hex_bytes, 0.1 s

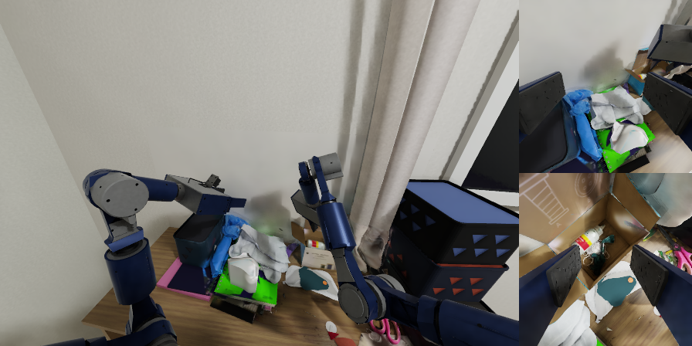R 229 457 495, 37 90 24, 59 -3 -81, 53. L -85 287 458, 53 50 69, 79 1 -61, 85. Base. Camera 621, 0 41 91, 100 -1 0

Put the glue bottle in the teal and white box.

7D886678986A81174B441800800800800800800001800800800
